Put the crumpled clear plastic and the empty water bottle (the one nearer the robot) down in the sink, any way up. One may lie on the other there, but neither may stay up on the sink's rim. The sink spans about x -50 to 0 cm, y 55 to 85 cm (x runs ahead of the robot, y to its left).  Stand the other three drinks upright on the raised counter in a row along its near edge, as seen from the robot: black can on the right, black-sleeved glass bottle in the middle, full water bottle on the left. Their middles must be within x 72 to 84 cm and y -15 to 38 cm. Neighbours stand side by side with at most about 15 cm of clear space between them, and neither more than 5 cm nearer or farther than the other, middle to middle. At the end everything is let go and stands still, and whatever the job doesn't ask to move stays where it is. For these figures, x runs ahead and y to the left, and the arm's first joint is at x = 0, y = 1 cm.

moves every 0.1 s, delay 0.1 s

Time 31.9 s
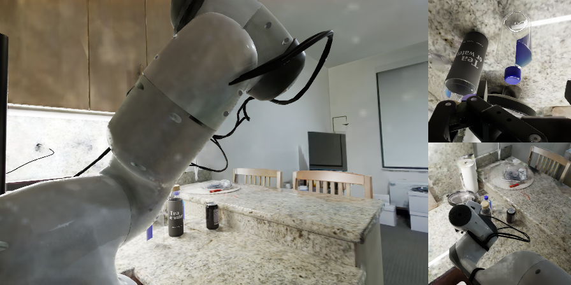C498 R439539451485585550412511454088e513455325

R499500515501502510500
R499500516501502510500
R499499517501502509500
R499497516501502507500
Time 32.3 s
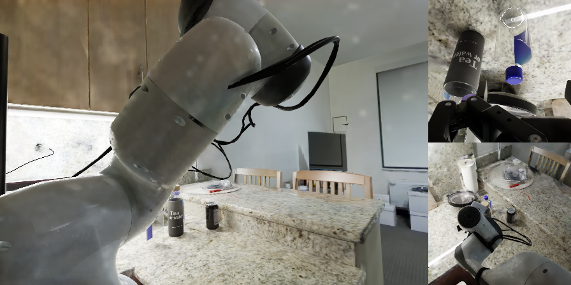C498 R440541453479584550410504456088e515457326

R498495514501501505500
R498494512501501503500
R498494511
R499494511
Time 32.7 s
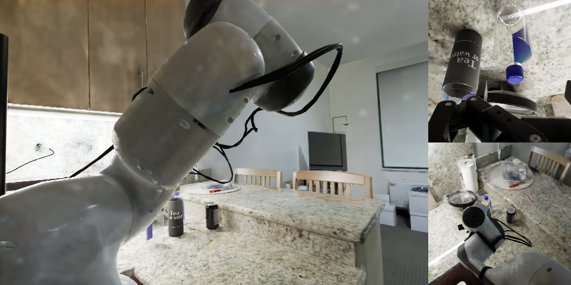C498 R440541454476583550410500456088e516459327

R499494511
R499495509
R499497506
R499499503
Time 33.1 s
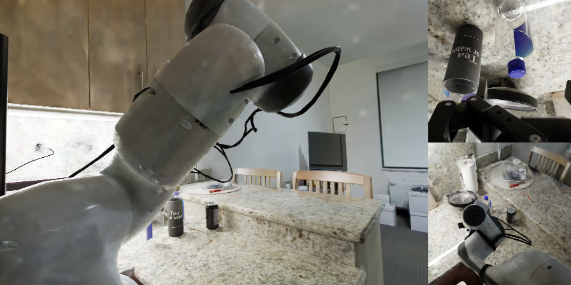C498 R440540456475582551410500457088e516459328

hold
hold
hold
hold
hold
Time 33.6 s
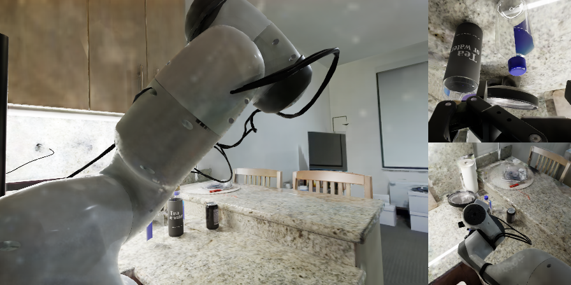C498 R439540457475582551410499457088e516459329

hold
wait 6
R497513507
R493524514
R491531519
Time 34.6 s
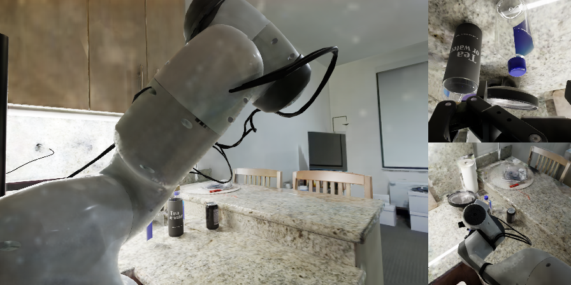C498 R439541457474582551410498457088e516459330

R493525520
R495520521502500497500
R496516520503501497500
R498515518502501498500
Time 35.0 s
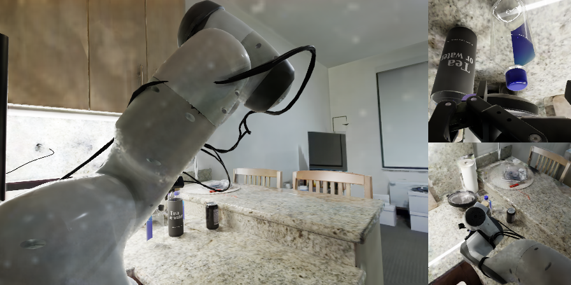C498 R436549461473582550410497456088e512458338

R498514515e492501520
R498512512
R498510511
R499508508
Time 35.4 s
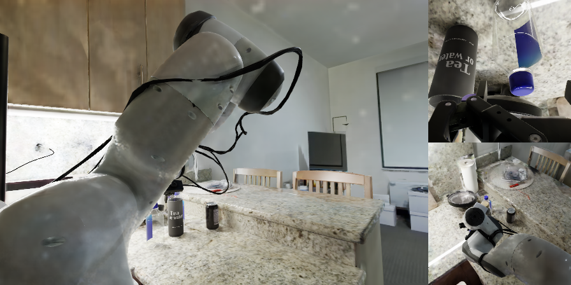C498 R435553464474582550410498457088e510457343

R499508507
R499509507
R499510507
R499509506
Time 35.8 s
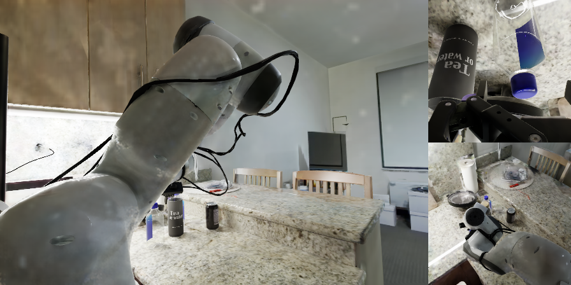C498 R435555466474582551410498457088e509458346

R499507505
R500505504
R500504503
R500503502
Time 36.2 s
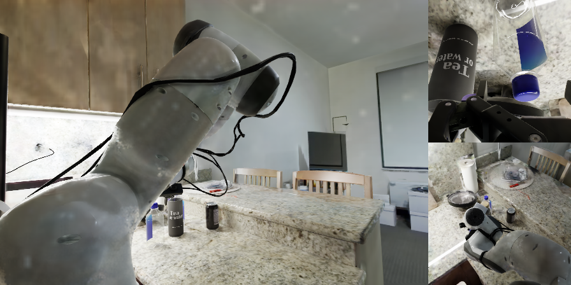C498 R434556467474582551410498457088e508458347

R500504501
R500503501
R500503501
R500501501
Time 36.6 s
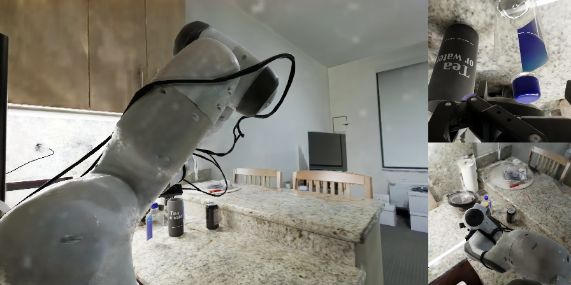C498 R434556467475582551410499457088e508458348

hold
hold
hold
hold
R501500499500500500460
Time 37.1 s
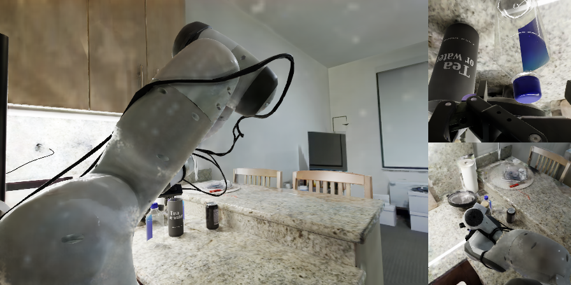C498 R434556468475582551410499457088e508458348

R501500499500500500460
R501500499500500500460
R501500499500500500460
R501500499500500500460
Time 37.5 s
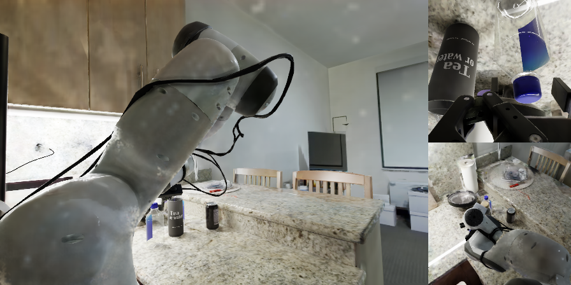C498 R434556468475582551410499457059e508458348

R501500499500500500460
R501500499500500500460
R501500499500500500467
R501500499500500500470
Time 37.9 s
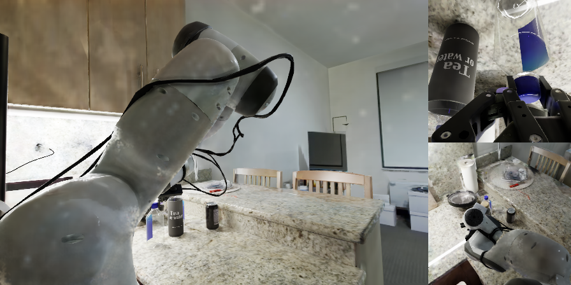C498 R434556468475582552410500457030e508458348

R501500499500500500470
R501500499500500500470
hold
hold
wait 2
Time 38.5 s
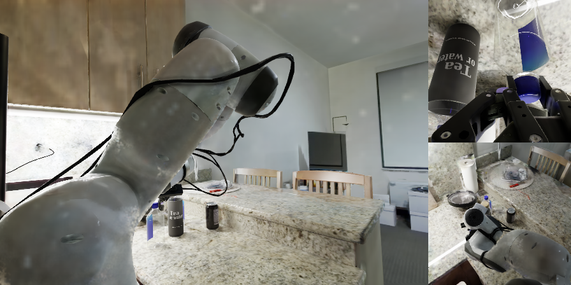C498 R435556468475582552410500457030e508458348

R498493499
R498486499
R494484498501499502490
R491485498500499503490
R476489496500497507490
R463490495500495510490
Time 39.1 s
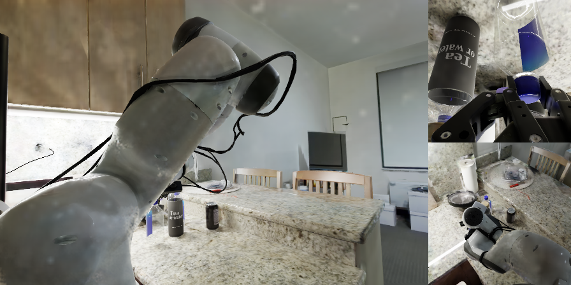C498 R434552468474581553410500457030e508458347

R451489495500493514490
R457491497499494513490
R454493497498494514490
R452494497498494515490
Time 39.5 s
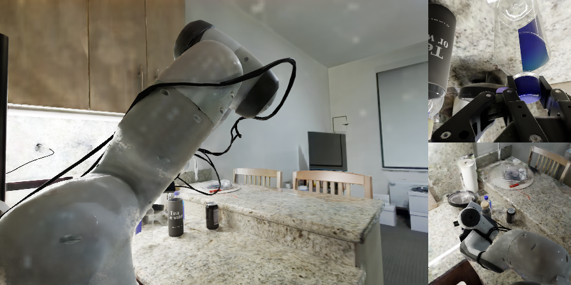C498 R424550466466578553412494452030e509459349

R446495497498493516490
R454497499498494514490
R453498499497494514490
R452497500497494515490
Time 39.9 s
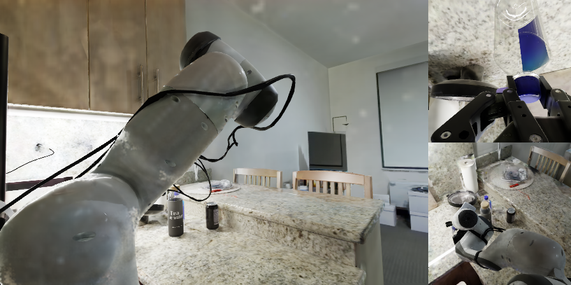C498 R413549463456574550416485448030e510462352

R448497500497494516490
R455499501497495514490
R454500500497494514490
R452501499497494514490
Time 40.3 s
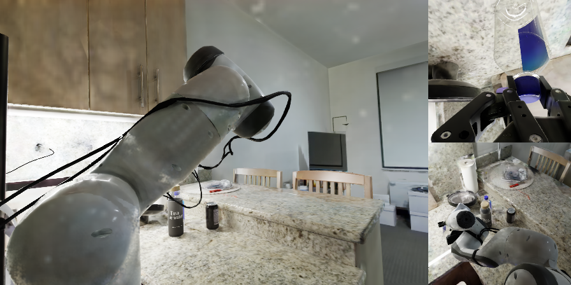C498 R399548461444569546422475443030e510468360

R447501498497493514490
R455502499497494512490
R453503499496494512490
R452503498496494513490
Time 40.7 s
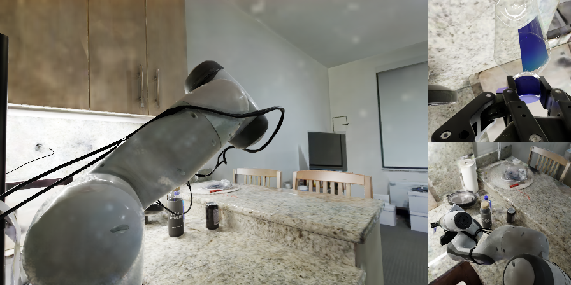C498 R387548459435564541428467439030e509473366

R447503497496494514490
R455504498497495512490
R453507498497494511490
R452508498497494510490e486538533
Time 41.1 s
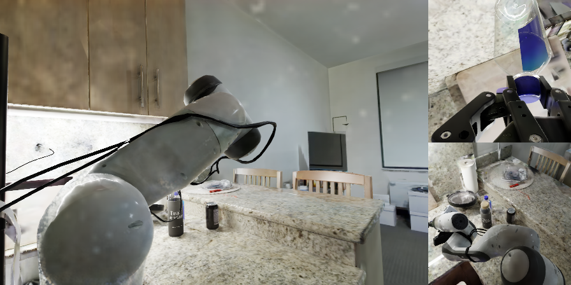C498 R375548457427559535435459436030e506479374

R447509497496493511490
R455509498497494510490
R453513498497494509490e482541531
R452517498498493508490
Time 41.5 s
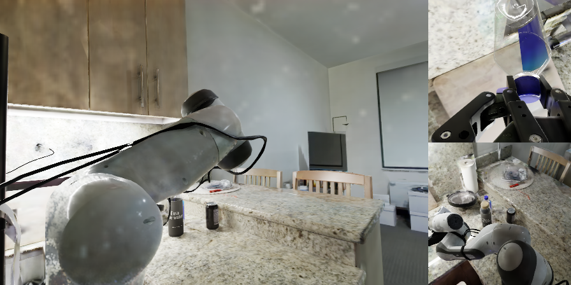C498 R363549455421554530442452434030e502486381

R448519497499492508490
R455517498500493507490
R454522499500493506490
R454527500501493504490
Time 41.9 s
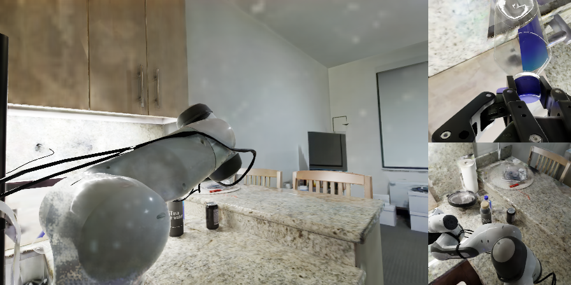C498 R353551453418551525448449432030e498493386

R451531500502492503490
R458528499501493503490
R457532500502493501490
R457537501502493499490
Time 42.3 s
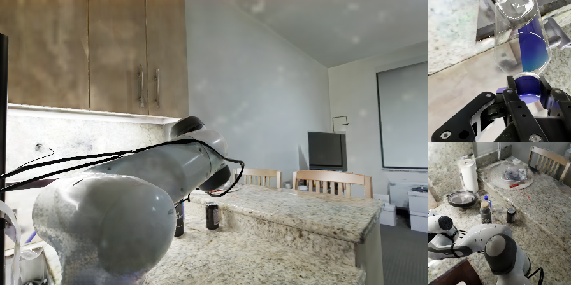C498 R342556453415548521453449428030e491500392

R455543502503492496490
R461540501502493496490
R460542500503492494490
R460546500503492492490
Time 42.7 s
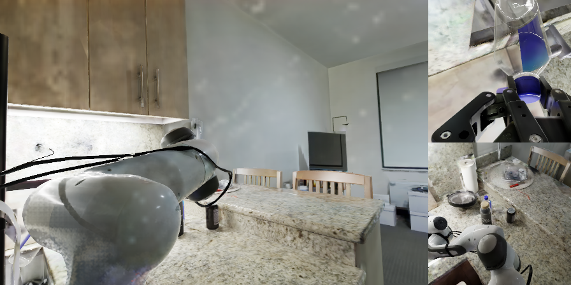C498 R331562453415549518457452423030e482508396

R458550500504491490490
R463545499503492492490
R462547496504491490490
R463550493505489487490e453512506
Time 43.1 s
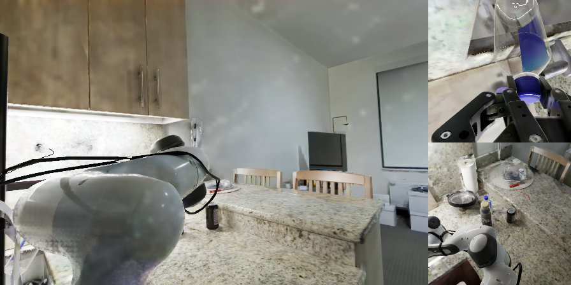C498 R323569454417554515458459419030e474512399

R465551491506489487490e453509504
R466551485508487484490
R469551481510486482490
R478543483508489485490
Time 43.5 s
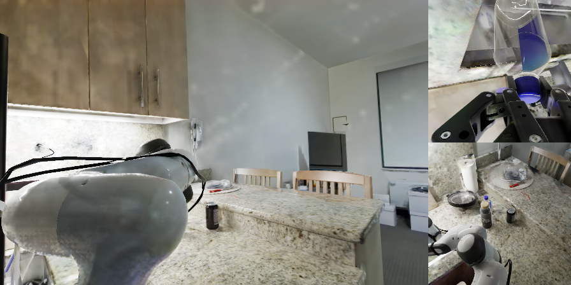C498 R313579452422562512463471412030e462514400

R485540483509489484490
R492538483509490484490
R496537483510490483490
R498532485508492486490
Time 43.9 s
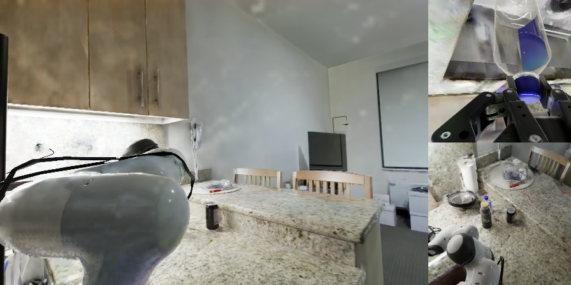C498 R308585449427568511468481407030e455513400

R500531486507493487490
R501530488506494487490
R502530488505494487490
R502530488504495487490
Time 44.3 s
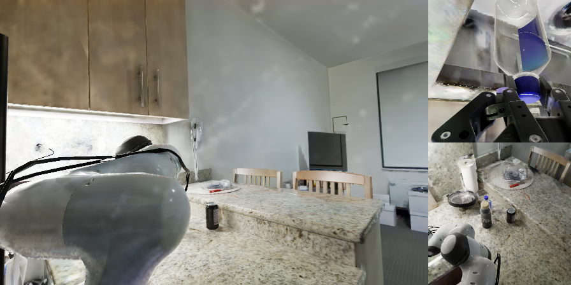C498 R307589446433573512473491404030e451511399

R501527488504495489490
R502527488504496489490
R502528489504496489490
R503527489503497489490
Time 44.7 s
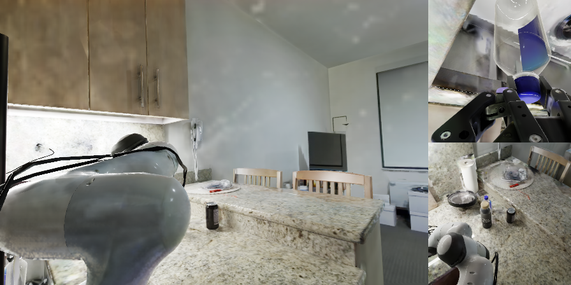C498 R307591445436576513475495403030e449509399

R502524491502498491490
R502522492501499492490
R502520492500499493490
R502520492500499493490
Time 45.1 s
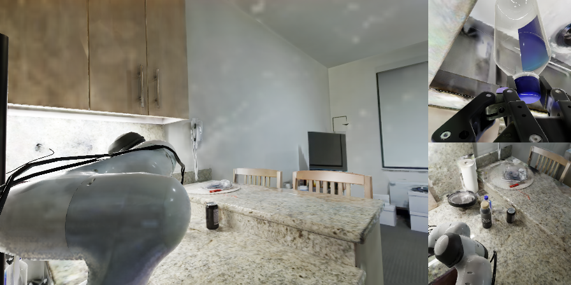C498 R307593444439578514477499403030e448508398

R502520491500499494490
R500517492499500495490
R499511495499500497490
R500505498
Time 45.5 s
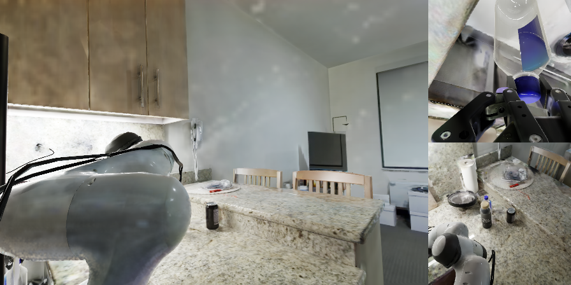C498 R308598443443581514477500403030e446508398

hold
hold
hold
hold
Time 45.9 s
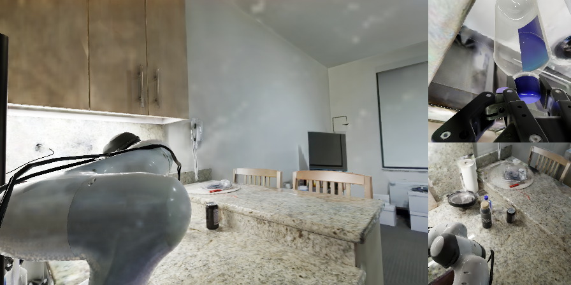C498 R307598443444581514477501403030e445508398

hold
R501500499499500500540
R501501498500500500540
R501501498500500500540
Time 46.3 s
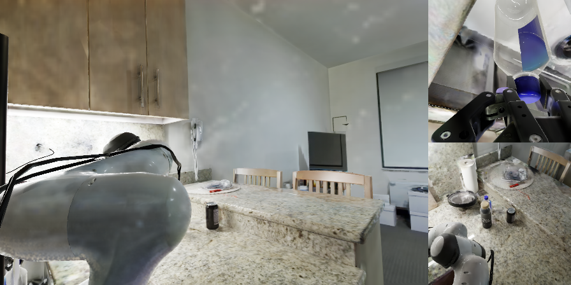C498 R307598443444582514477500403034e445508398

R501500498500500500540
R503495497499498502540
R505491495498497503530
R505486496495498506520
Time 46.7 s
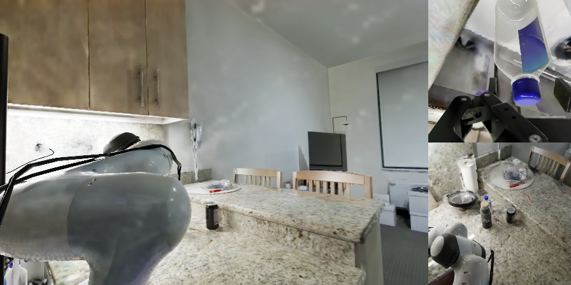C498 R308598443444582513477500403073e446508398

R503482498493499509510
R505476506490502514500
R505473512488505519500
R514472516489507521500
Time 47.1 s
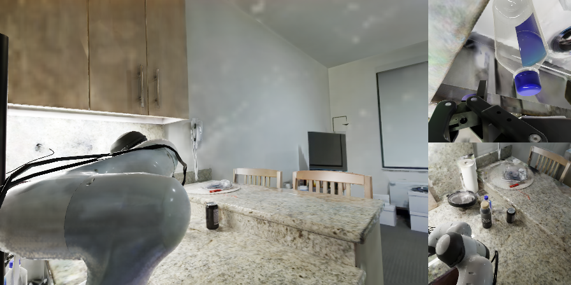C498 R310595444441580510475494403088e449507399

R522473518490508521500
R527474517491508520500
R531472513492508517500
R532470510493508515500e547505497
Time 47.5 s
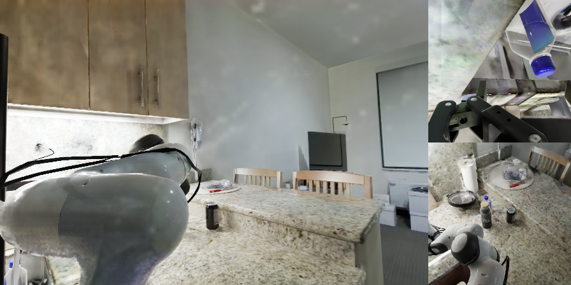C498 R318588451430571509466479408088e462510399

R534468507494508514500
R525472503495506511500
R535466502494507509500
R544458502491509508500
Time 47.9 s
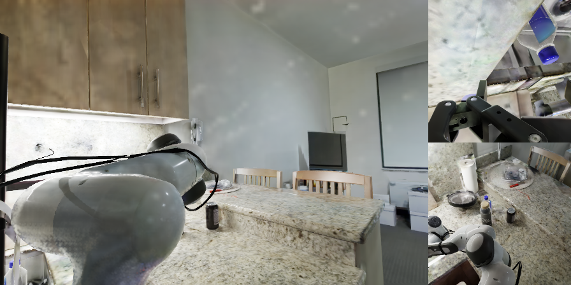C498 R329583454425565511462470413088e475510398

R555447501489510506500
R563441500488510502500
R566438496489508497500
R565438493490507493500
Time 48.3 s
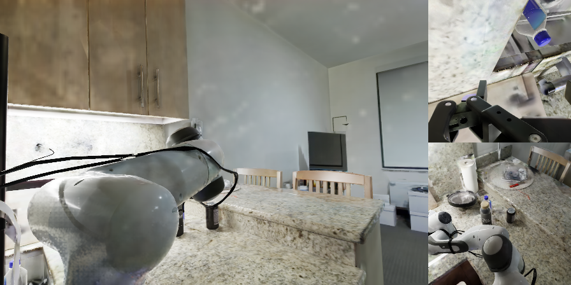C498 R344571456423562511455458421088e489506393

R564439493492506490500
R564441494494506488500
R566443497497507485500
R569445500499509483500
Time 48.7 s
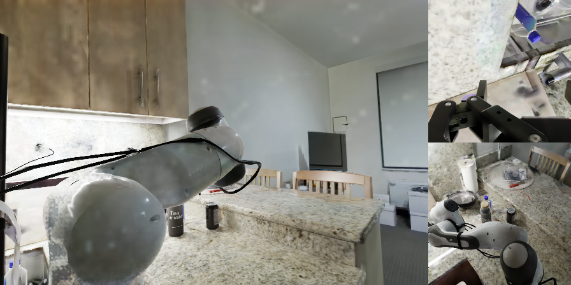C498 R360557454428569508448454428088e502495385

R564453503502509483500
R558459504503509484500
R552464506504508485500
R538471506504506489500
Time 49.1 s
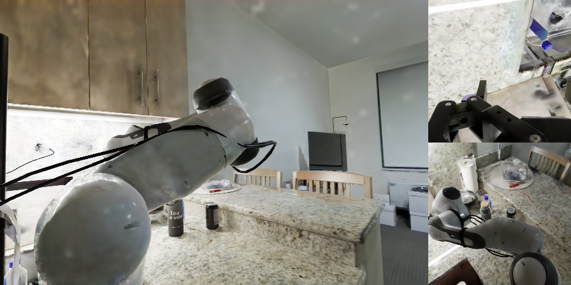C498 R381544453443581512434463434088e509480372

R537471510505507490500
R539470512506507490500
R545467514507508489500
R538469514507507492500
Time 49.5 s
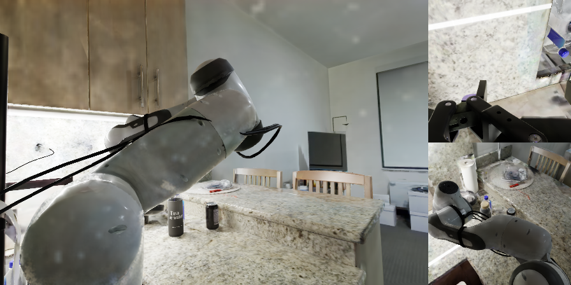C498 R390541454452587515428471437088e510473366

R540469517508508492500
R542471519508508492500
R546470522509509491500
R539471520509508492500
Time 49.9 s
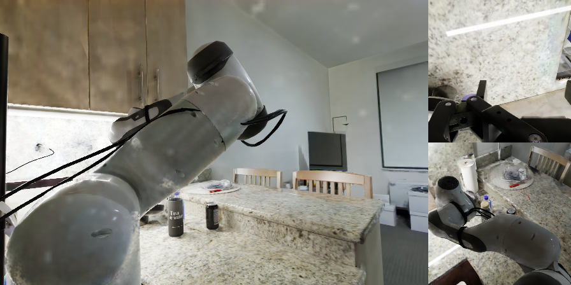C498 R401537456462590521421480442088e510467359

R540472523510509493500
R541473526511509493500
R546474529512510493500
R538474525511508495500
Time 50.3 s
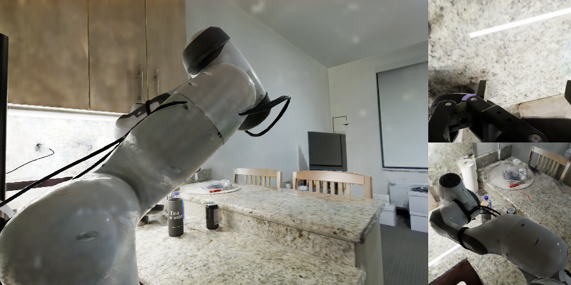C498 R412535460471592527415488448088e510463353

R539475527512509496500
R540476528512510498500
R543476532513511498500
R534477528512508500500
